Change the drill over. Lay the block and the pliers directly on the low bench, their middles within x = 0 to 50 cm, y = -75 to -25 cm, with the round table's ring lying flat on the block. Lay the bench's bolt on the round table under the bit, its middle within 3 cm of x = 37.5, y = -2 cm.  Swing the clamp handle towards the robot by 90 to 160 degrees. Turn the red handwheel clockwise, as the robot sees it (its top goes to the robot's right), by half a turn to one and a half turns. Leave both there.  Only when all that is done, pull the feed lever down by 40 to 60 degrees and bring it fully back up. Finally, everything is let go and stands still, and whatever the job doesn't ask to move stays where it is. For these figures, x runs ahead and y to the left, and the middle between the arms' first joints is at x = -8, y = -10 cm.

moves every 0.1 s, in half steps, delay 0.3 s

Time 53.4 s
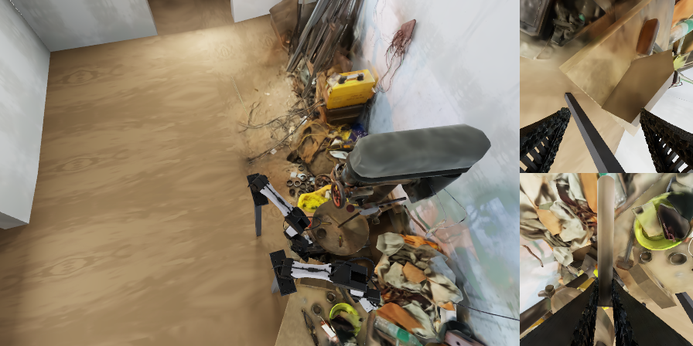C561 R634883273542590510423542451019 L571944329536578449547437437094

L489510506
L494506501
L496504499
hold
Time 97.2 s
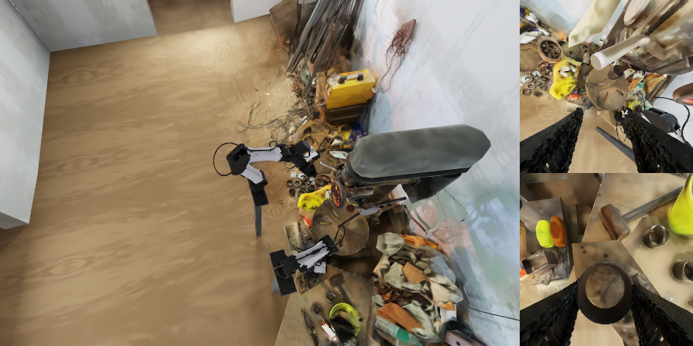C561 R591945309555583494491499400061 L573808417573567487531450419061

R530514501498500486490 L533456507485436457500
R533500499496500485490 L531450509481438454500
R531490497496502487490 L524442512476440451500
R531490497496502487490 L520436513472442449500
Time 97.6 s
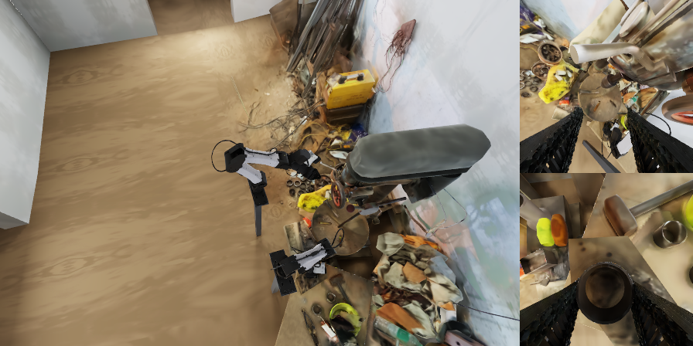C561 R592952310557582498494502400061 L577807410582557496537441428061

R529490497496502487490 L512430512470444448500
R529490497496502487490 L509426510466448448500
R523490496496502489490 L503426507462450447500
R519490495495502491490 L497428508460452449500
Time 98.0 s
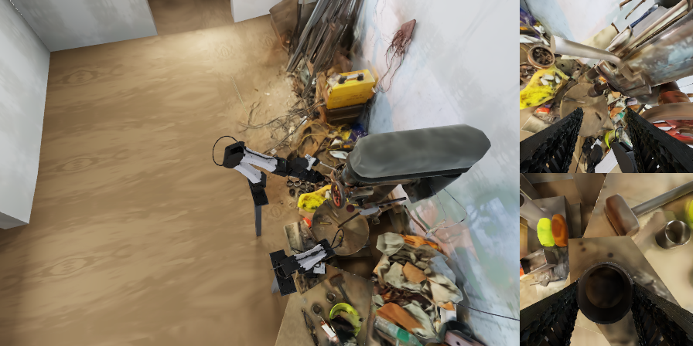C561 R592952310558582498494502400061 L580802404591541504536427442061

R513490494497504491490 L491432503455454452500
R511492496497504493490 L490436500453456454500
R509494497 L485448493450458459500
R504498499 L482464489447460463500
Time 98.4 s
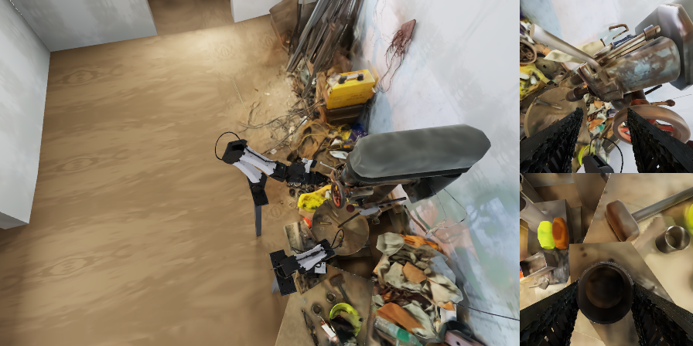C561 R595952310560580497494501400061 L581792398597523510525412459061

L479476482444464469500
L477484478442466470500
L482492473439470474500
L491498470437474476500
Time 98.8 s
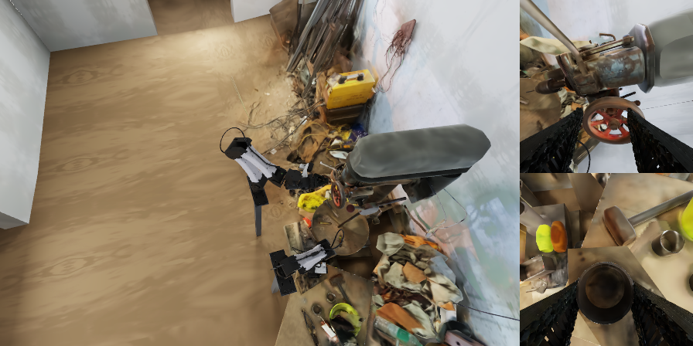C561 R596951310562578496493500400061 L580786389599509513512402482061

L504500474439480478500
L515494482443484478500
L518486489449486477500
L512482498460488481500
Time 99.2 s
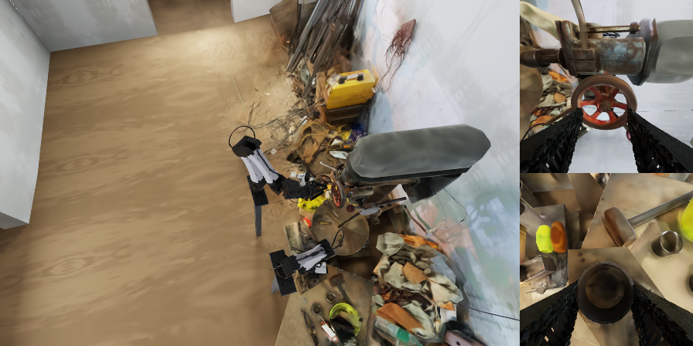C561 R596951310562578496493500400061 L578788378599506513505400506061

L512486500466490484500
L514488502470492487500
L518494501475494490500
L518496503477494492500
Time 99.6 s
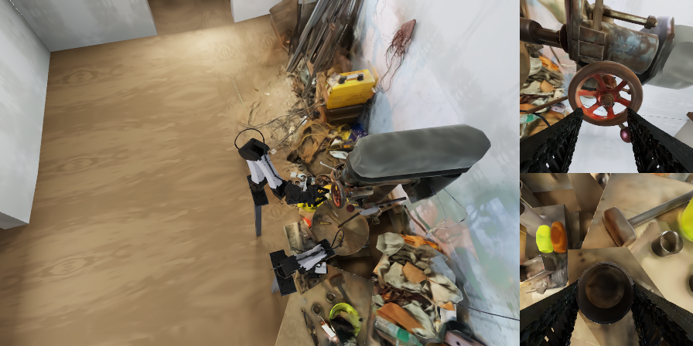C561 R596951310562578496493500400061 L581789375599502513499403523061

L518496501479496493500
L518496503481496493500
L520498503481496493500
L515498505483496493500
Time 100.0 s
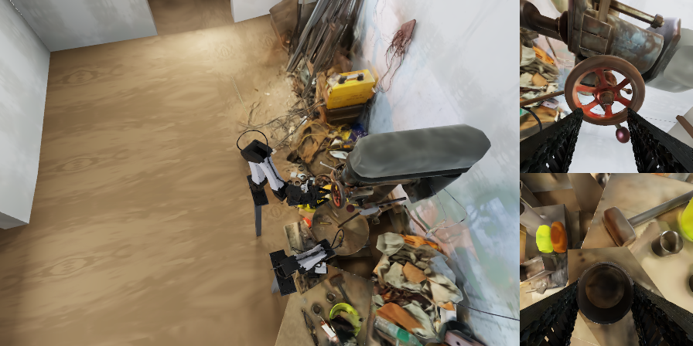C561 R596951310562578496493500400061 L583789373599500511497405531061

L513496508487494496500
L508494511488494496500
L506494513490492496500
L506496513492492497500
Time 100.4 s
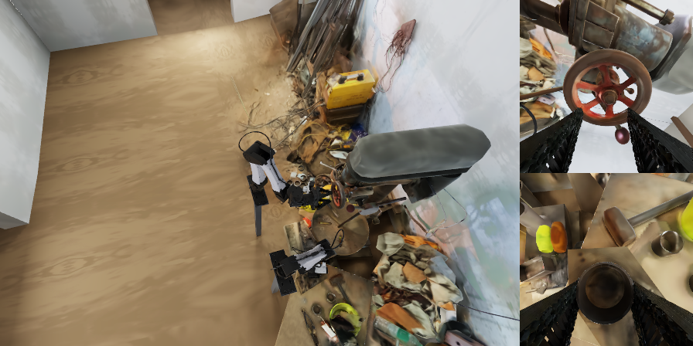C561 R596951310562578496493500400061 L585790371600499509496406535061

L504496513492492497500
L504498513494492499500
L502498511496492499500
L501500508498494500500
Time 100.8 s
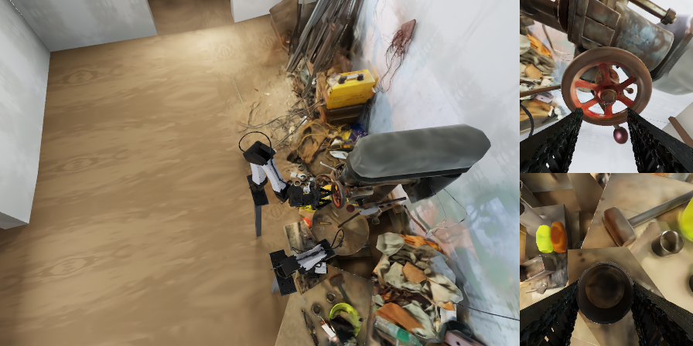C561 R596951310562578496493500400061 L585789371600498509495407537061

L501502508
L499504508
L499502506
L499502504
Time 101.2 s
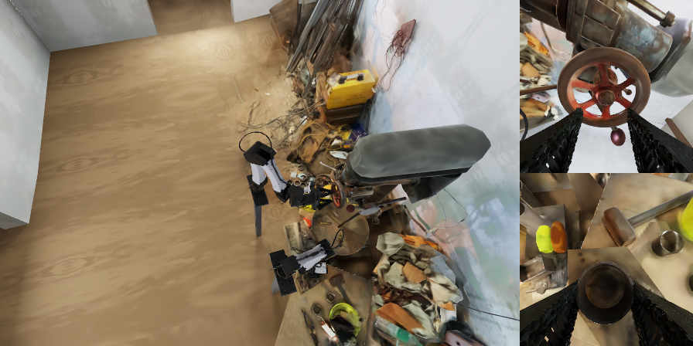C561 R596951310562578496493500400061 L586788372599498511494408539061

hold
hold
hold
hold
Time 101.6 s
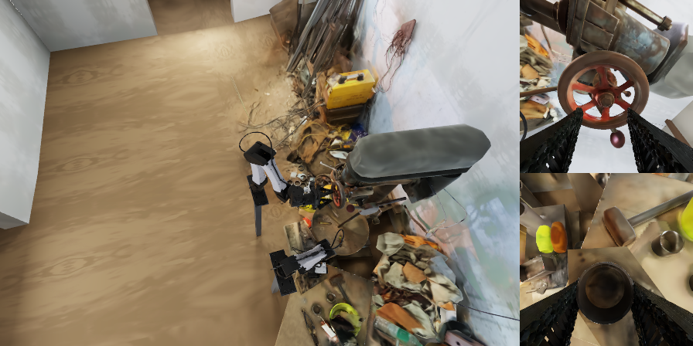C561 R596951310562578496493500400061 L586788373599498512493408539061

R500500502500498500520 L506502503
R500500502500498500520 L510502504
R500500502500498500518 L510502504
L512500498
L515496496
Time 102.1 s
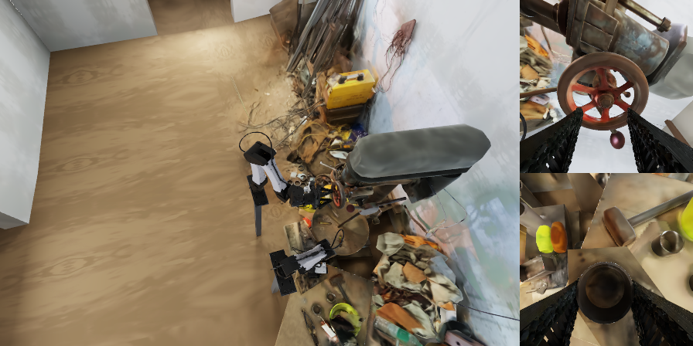C561 R596951310562578496493500400080 L586789374599498514493408539061

L513496494
L516494490498506498500
L516494486498508498500
L516494486500510498500
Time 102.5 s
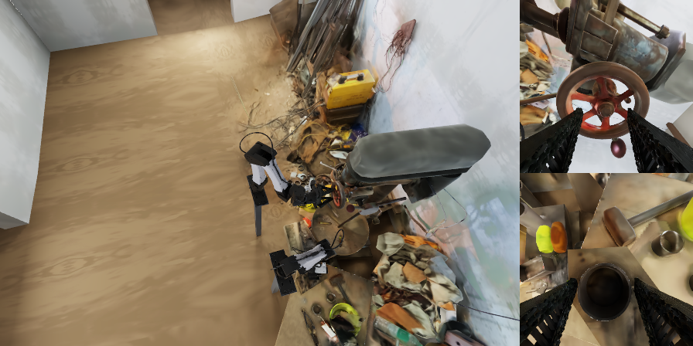C561 R596951310562578496493500400080 L588789376599499517493408538061

L516494486498510498500
L516492486498510498500
L515494484498510498500
L517494484498510498500
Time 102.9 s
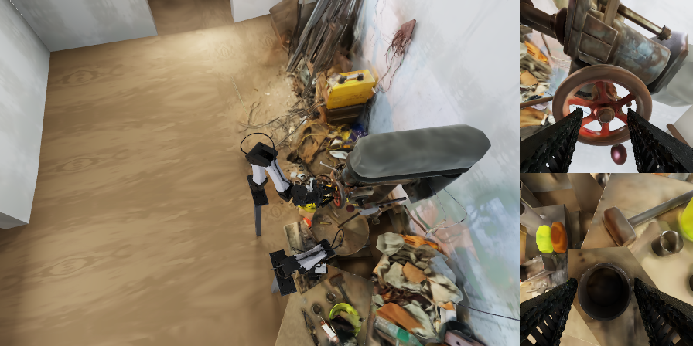C561 R596951310562578496493500400080 L590790377599499517492408538061

L519494485500510500500
L517494484500508500500
L500500500500500500500
hold
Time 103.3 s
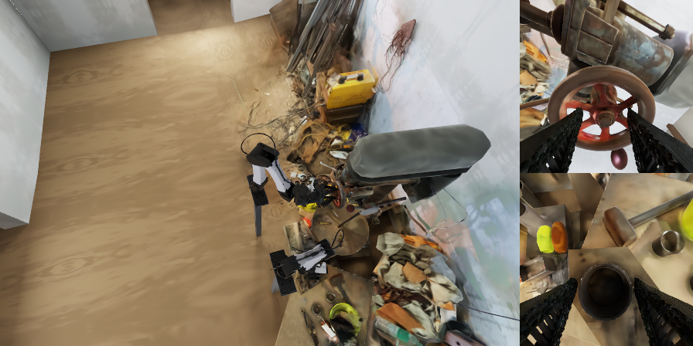C561 R596951310562578496493500400080 L591790377599499517492408538061

L498500500
L496500497
hold
L496500497500502500460
L496500497500502500460
L496500497500502500460
L496502497502502500476
L496502497502502500476
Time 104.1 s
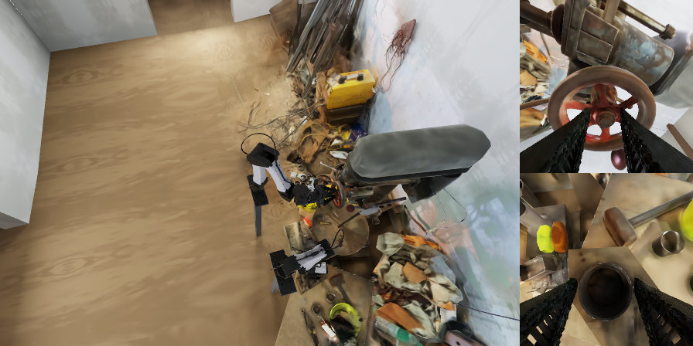C561 R596951310562578496493500400080 L591789377599498517492408538025

L498502498502502500476
L498502498
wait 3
R508470503502500500500 L499500494500504500490
R513442506504500501500 L500500488500506502490
R517432509 L500498488500506502490
R540412519511500498500 L502500490527506506490
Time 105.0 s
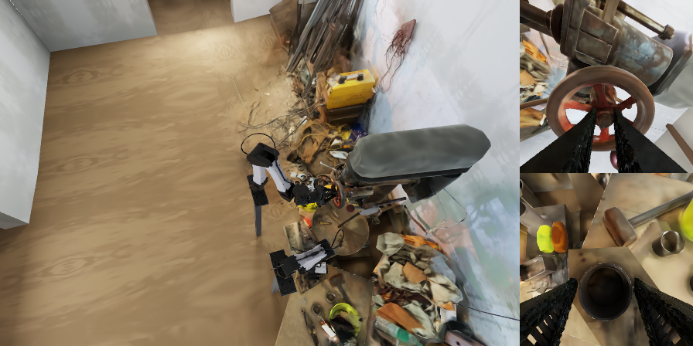C561 R595951310562578496493500400080 L591789377599498517492408538025

R553400525515500496500 L502500490555504511490
R543390521514500498500 L502500490579504515490
R533412520512500498500 L502500490571504514490
R527416521512498502500 L502502490579504515490
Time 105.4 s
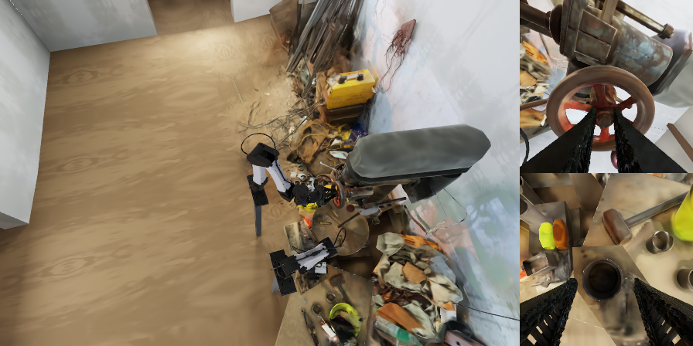C561 R594941309558581497493501400080 L591789377599498517493405532025

R520414515513500506500 L502504490588504518490
R516400513516500511500 L502506490600502520490
R518422513513500508500 L502508490580502517490
R512428514515500510488 L502510490584502520490
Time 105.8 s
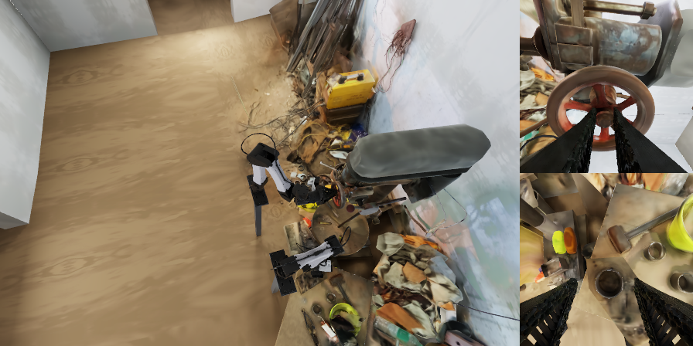C561 R597929311557582502493506400080 L591788377599497517497400498025

R498430512516498517488 L502512490590500521490
R492416509519500521493 L501512492602500523490
R500430510516500517500 L501514494582500521490
R502430514518500515500 L501516494586498522490
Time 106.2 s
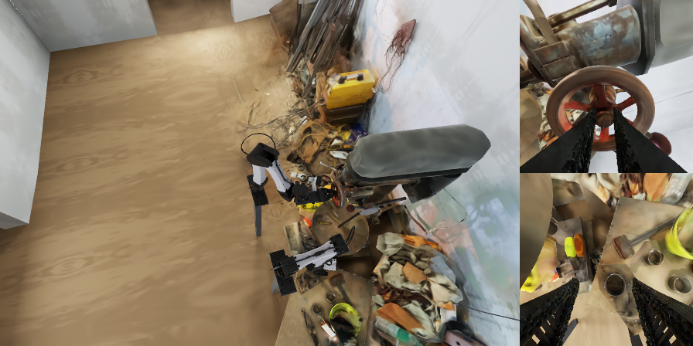C561 R600916313555583508493513401069 L591787376599496516503408462025

R490432515519500519500 L501518496591498523490
R484418512522500524500 L501518496603498525490
R492434511519502519500 L501520496584498522490
R492434515521500520500 L500522498586496522490
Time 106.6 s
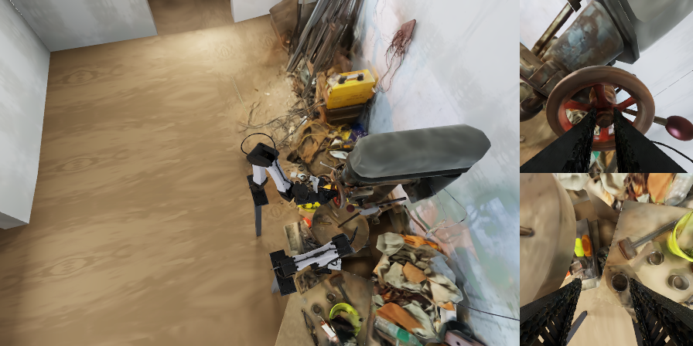C561 R602904314551585514492521402068 L592787375599496515507429430025

R479436517524500524500 L500522500591494523490
R475422516528502527500 L500522502603494525490
R482436513523502520500 L499524504584494522490
R479436517525502522500 L499524506586492522490
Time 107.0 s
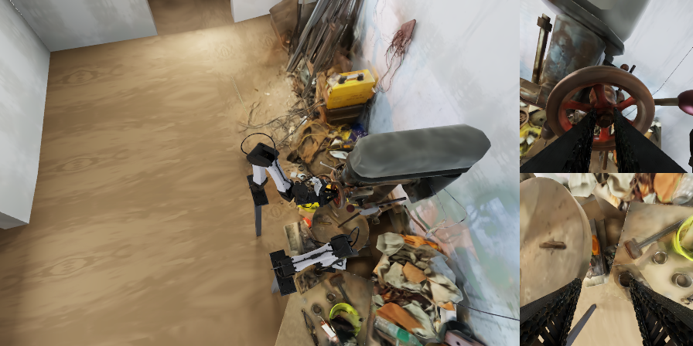C561 R604893315547585522492530405068 L592786374599496513511460409025

R471436518526504527500 L499524508591490523490
R474418520530504527500 L498524510602488523490
R479430517525504522500 L498522512582488519490
R475432518526504525500 L498522514584486520490
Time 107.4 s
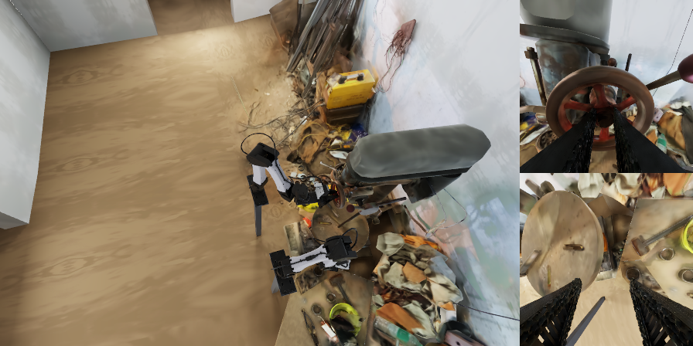C561 R605882317543585531490539408068 L592786373599496511511498401025

R472432520528506527500 L497522516588486520490
R484412522532506526500 L499522518598484520490
R494420521527506519500 L499520520580484517490
R494418521529506519500 L498518522582484517490
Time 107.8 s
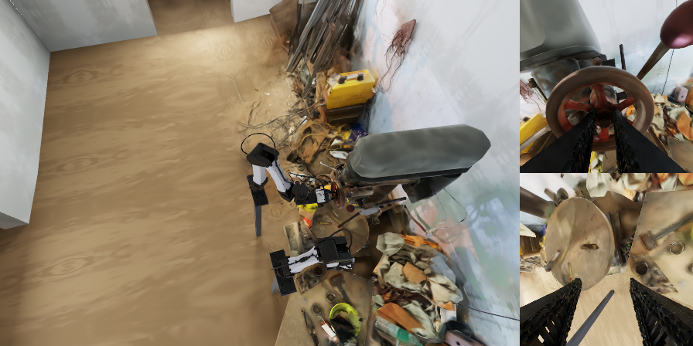C561 R604872319538584539486547413068 L592787372599496510511537408025

R484418524531506523500 L496518522589482516490
R486404524533506524500 L496516522596482518490
R493414521527506519500 L496514524579482515490
R489414520529504521500 L498512526579480513490
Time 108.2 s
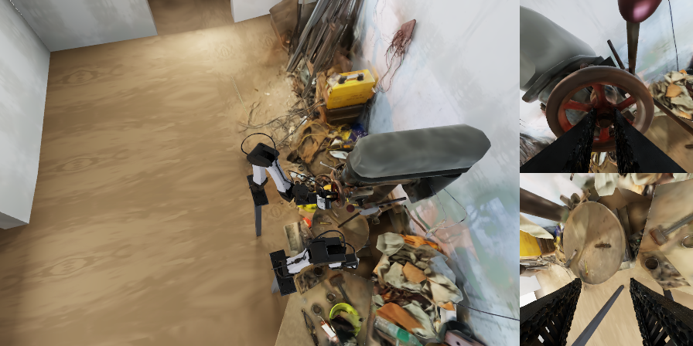C561 R606861321535581548481556419068 L592788371600497509508570430025

R482412521531506523500 L497510528583480514490
R484398522533506524500 L497508528593480513490
R486408522527506519500 L497506528575480510490
R486406522529504521500 L495504528577482511490
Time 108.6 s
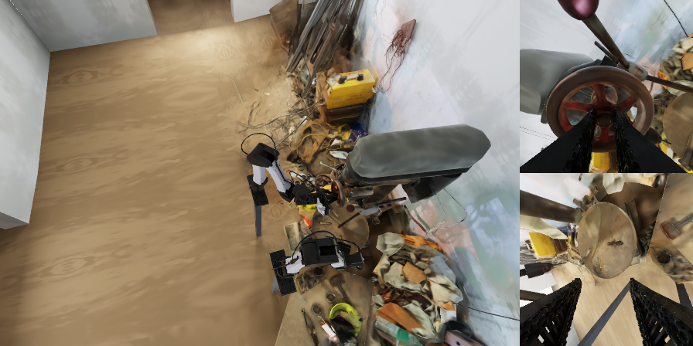C561 R607850322532577556476564427068 L592789371600498508505593463025

R482406521530506525500 L495502528582482509490
R484392522532506526500 L495500528589482511490
R485404520527506519500 L496498526572482508490
R483400519529504521500 L494496525546484503490
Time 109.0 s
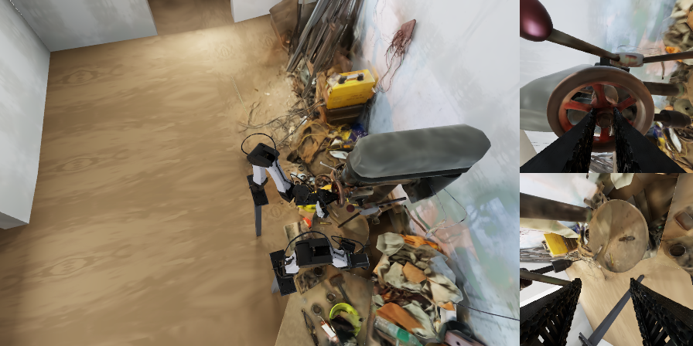C561 R609838325529572563471569434068 L592791371600499508501600502025

R479400519531506523500 L494494523524484500490
R483386519533506524500 L494492525511484498490
R481400519527506521500 L494492525503484496490
R478396521529504521500 L492492525499484496490
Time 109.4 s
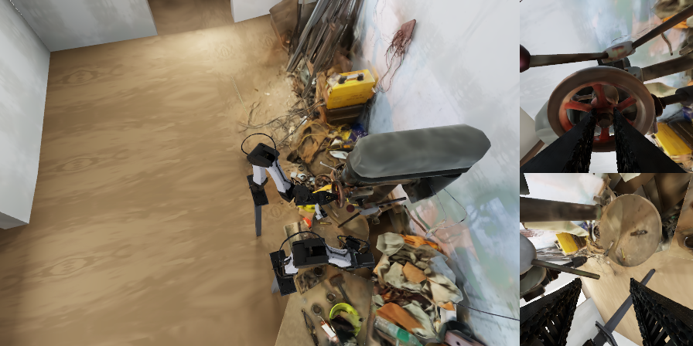C561 R610827326526567570465574442068 L592791371600500509497595532025

R478392521530506525500 L490492525497484495490
R479380519532506526500 L488492524497484495490
R479396517527504521500 L488492524497484495490
R475396516529504523500 L486492524497484495528
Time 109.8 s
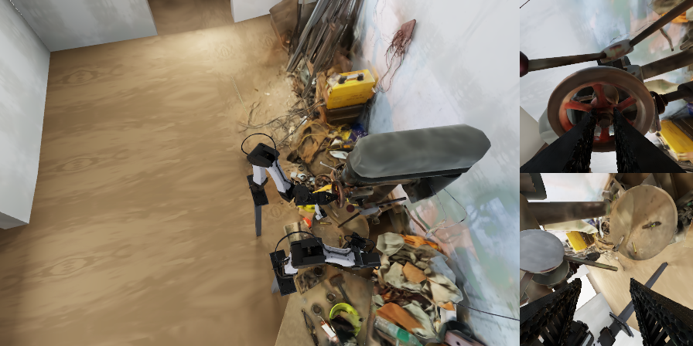C561 R611816328524561576459577451068 L592792371600500509497594535025

R471392518530504525500 L482492523495484495528
R475378518532506528500 L482490523495486495524
R473396516527504523500 L488484512495492495500
R471396518528504525500 L477478506493494493500
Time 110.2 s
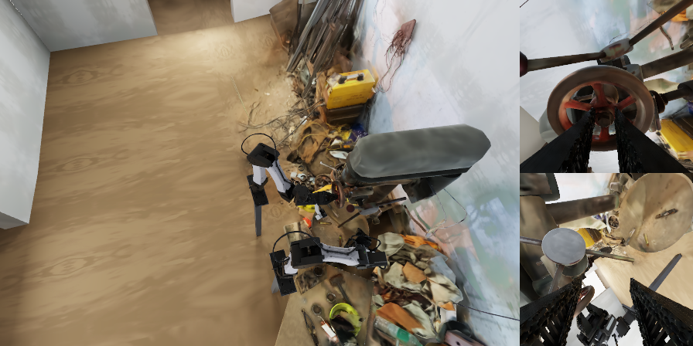C561 R613804330522555581453578459068 L591793373599500512496593535050

R469394517530504529500 L464478500493496493500
R473378518532504529500 L454480499493496495500
R473400514526504525500 L465480502493494495500
R471410514526502529500 L460482512493494495500
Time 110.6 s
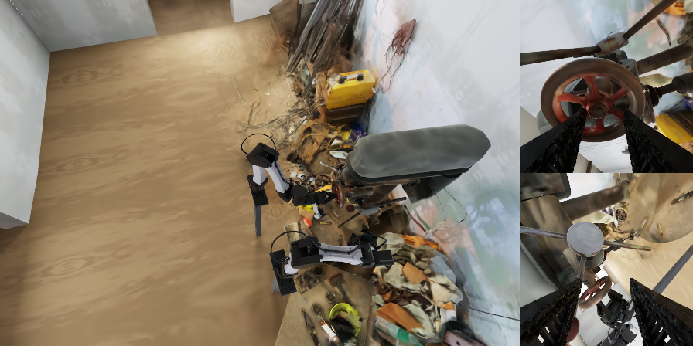C561 R613791331521548585447579468068 L588793373599500514495593536052

R470416511527502533500 L449488516492496497500
R474426510524502528500 L437490536487502496500
R476452508518502523500 L439486553480506497500
R475478506515500523500 L446494560480508499500
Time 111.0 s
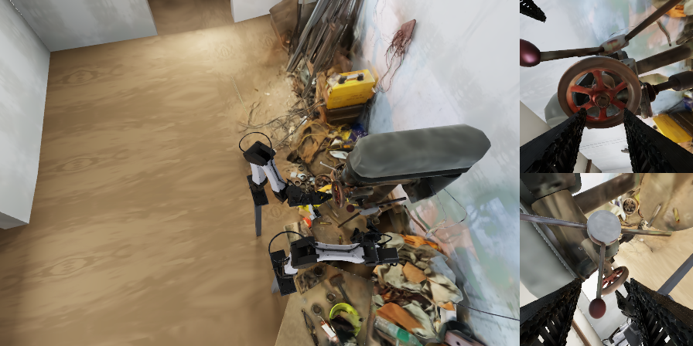C561 R613778333520542589443578476068 L581792373599499513496594535052

R477482504511500520500 L468502535484508501500
R479484505509500518500 L480514523489512506500
R481484505510500516500 L487520518490514509500
R485484504508500511500 L484518524489514506500
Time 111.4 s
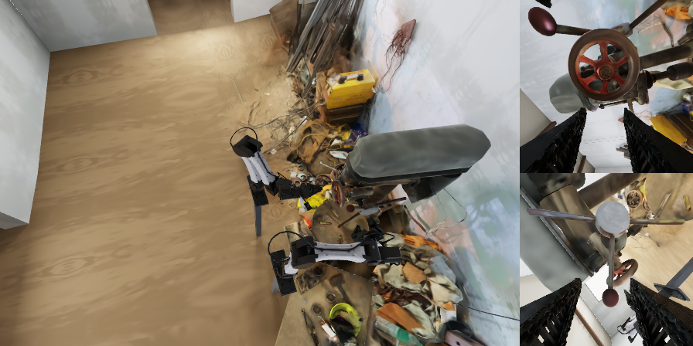C561 R613774333519539590440577479068 L571788383599494512502597526052

R489486502507498507500 L487514518489514504500
R494490501 L490518509491514507500
R496496499 L493518503493512507500
L491514503493512507500
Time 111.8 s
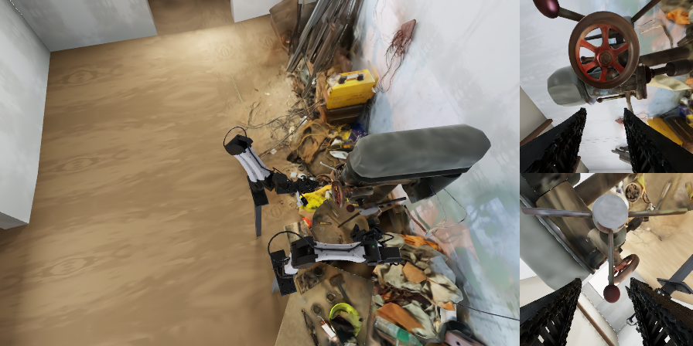C561 R611773334517537591435574482068 L568788388599495509503598522052

R500504500 L493514505493510507500
R502504500 L493514507491510507500
R502504500 L493514503493510507500
R502504500 L496516497493508507500
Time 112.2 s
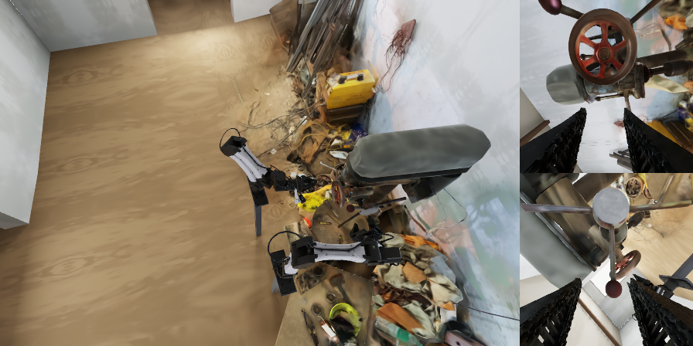C561 R610772334516536592434573483068 L567788390600495506503598520052

L499514494495508505500
L501514494495506505500
L501512496495504505500
L501508496495504503500
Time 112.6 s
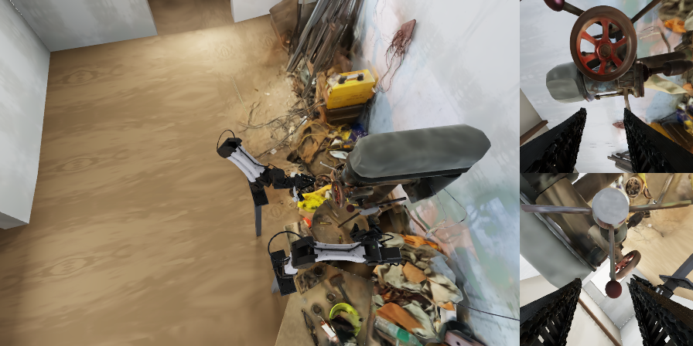C561 R610772334516536592434573483068 L566789391600496504503598518052

L501506496493504503500
L500504498495502503500
hold
hold
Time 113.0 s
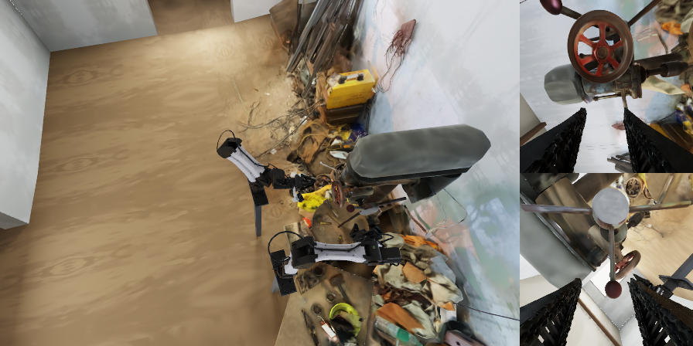C561 R610772334516536592434573483068 L566790391600497503502598518052

L500496500
L500494500
L500492500
L500492500
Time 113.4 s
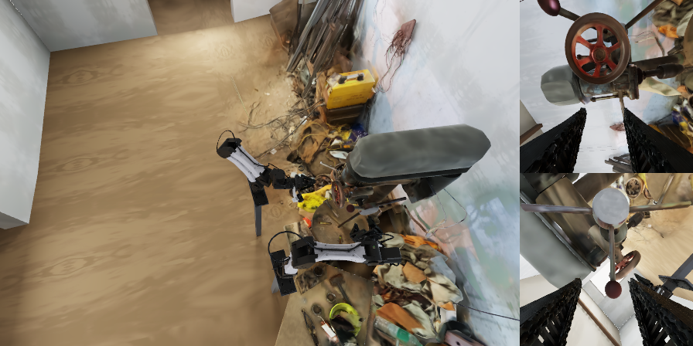C561 R610772334516536592434573482068 L566791391600499502500599517052

L500492500
L500492500
L500492500
L502494500
L502494500
L502494498
L502494498
L500494500
L500494502
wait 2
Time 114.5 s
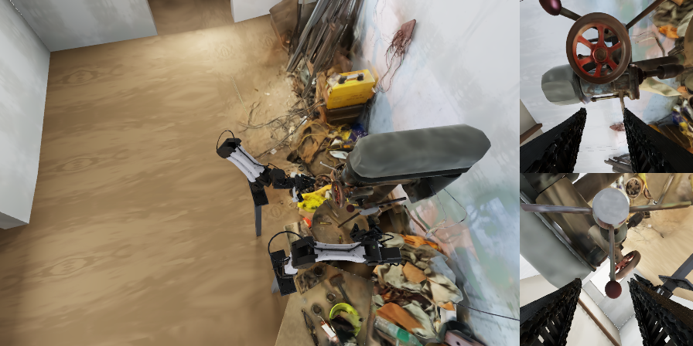C561 R610772334516536592434573482068 L566790391600499502501599516052

R486500522498494500500
R473500542498486500500
R462498557498480500500
R457494562500478500500
R459492554500480500500
R460490548500480498500
